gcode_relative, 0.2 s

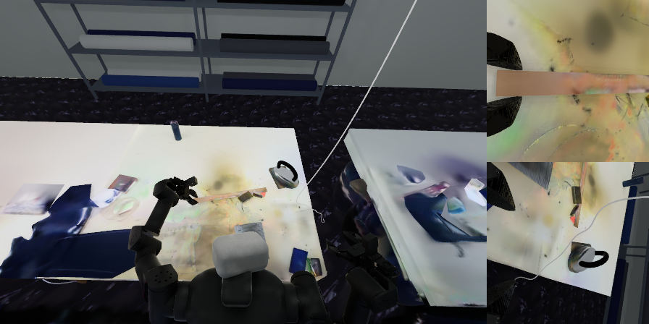R 275 -447 258, 76 30 -57, 39 -92 3, 92. L 573 283 21, 10 -43 -90, -98 -21 -1, 37. Camera -61 -7 1185, 64 -1 -77, 1 -100 2

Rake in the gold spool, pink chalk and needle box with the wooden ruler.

T2 G91 G1 X-6.7 Y-2.7 Z0.6 A0.1 B0.2 C-2.3 S0.0
